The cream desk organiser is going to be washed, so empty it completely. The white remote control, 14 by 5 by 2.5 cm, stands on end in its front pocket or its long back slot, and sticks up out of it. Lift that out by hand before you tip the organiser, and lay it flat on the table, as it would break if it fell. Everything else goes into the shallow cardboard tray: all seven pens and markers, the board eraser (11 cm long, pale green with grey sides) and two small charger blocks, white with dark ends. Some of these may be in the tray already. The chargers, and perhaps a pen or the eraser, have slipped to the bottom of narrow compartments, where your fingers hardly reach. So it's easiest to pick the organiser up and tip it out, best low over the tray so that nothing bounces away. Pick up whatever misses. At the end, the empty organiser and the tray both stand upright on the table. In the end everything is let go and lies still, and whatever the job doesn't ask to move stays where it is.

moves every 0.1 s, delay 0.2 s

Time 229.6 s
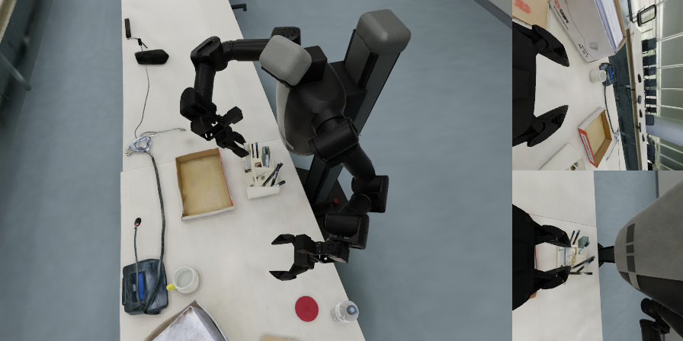C558 R492739427558580511519500402045e461680504 L509750316418557509511500599093e606731378

R454495527498507523500e505463539
R448499533498508527500
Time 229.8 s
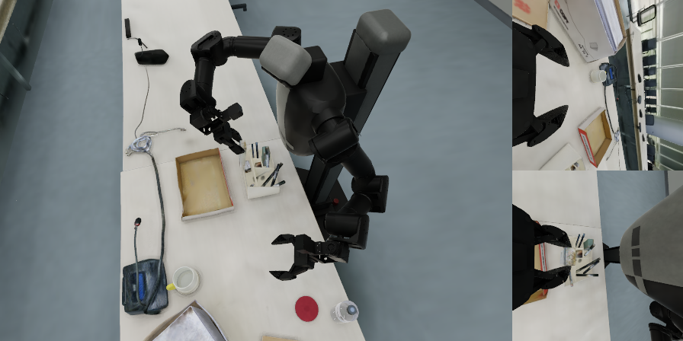C558 R486738430550586508515501401045e461676509 L509750316418557509511500599093e606731378

R448505534497508527500
R449508534498508526500
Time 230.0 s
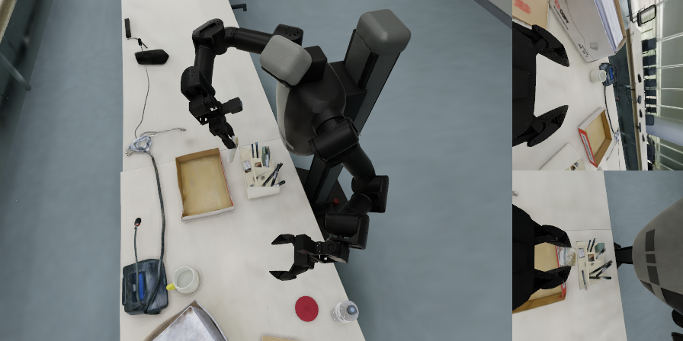C558 R476738436534594505509502400045e462669517 L509750316418557509511500599093e606731378

R449510535498509526500
R449510534497508526500
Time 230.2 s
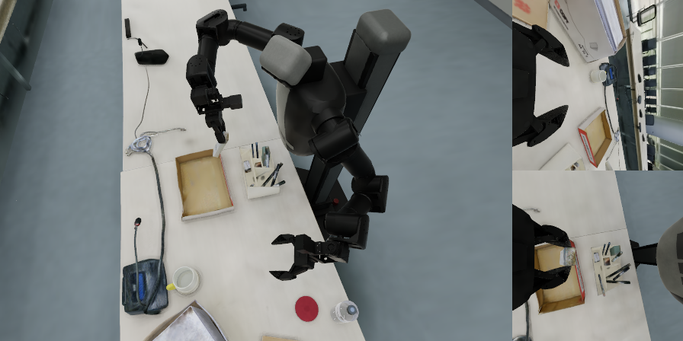C558 R464739443515599501502501400045e466666527 L509750316418557509511500599093e606731378

R453511535498508525500
R456513536499509524500
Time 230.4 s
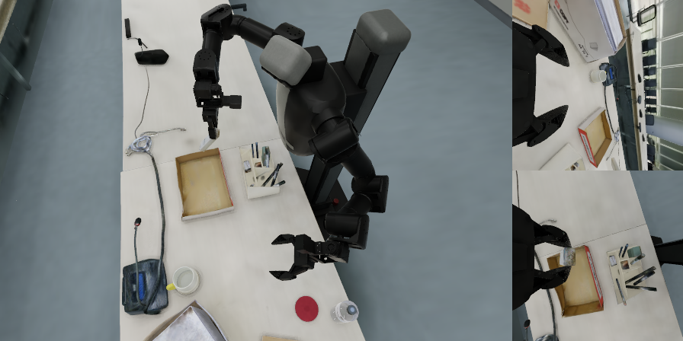C558 R453741450495600499496499400045e470665535 L509750316418557509511500599093e606731378

R467520539501508521500
R477527543502509517500e522523525
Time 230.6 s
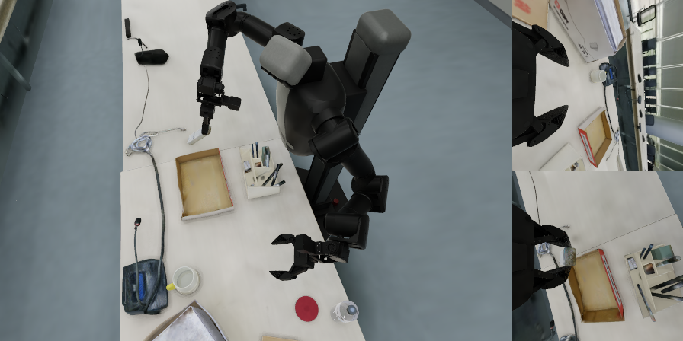C558 R442743457475597499490496401045e474666541 L509750316418557509511500599093e606731378

R488534547504510513500e521526521
R495539550506510510500
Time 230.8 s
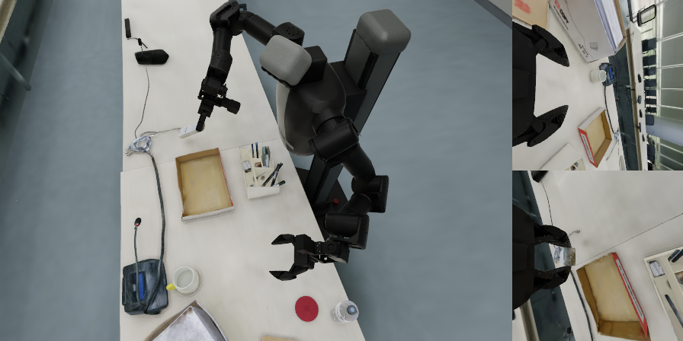C558 R433748468457590502483494402045e480670548 L509750316418557509511500599093e606731378

R499542550506510509500
R499542551506511509500
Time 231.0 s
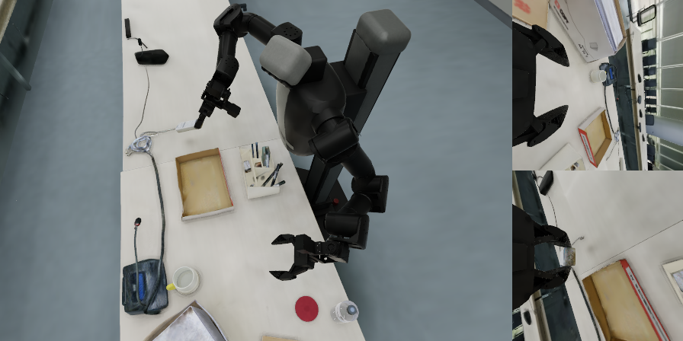C558 R431753475451587507477495403045e483674551 L509750316418557509511500599093e606731378

R499543552507511509500
R499543553507510509500
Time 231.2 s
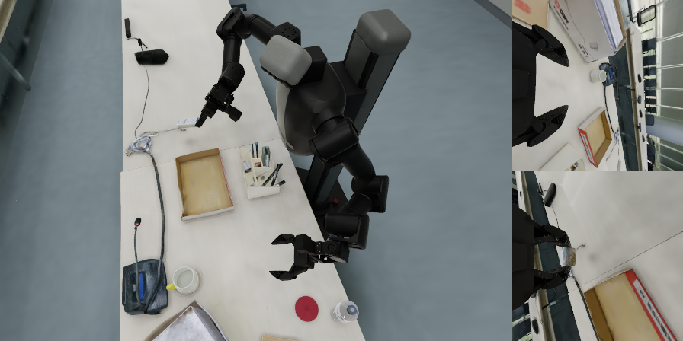C558 R429761485445582515470497405045e486678553 L509750316418557509511500599093e606731378

R499543552507510509500e510526501
R498542551507510510500e507529496
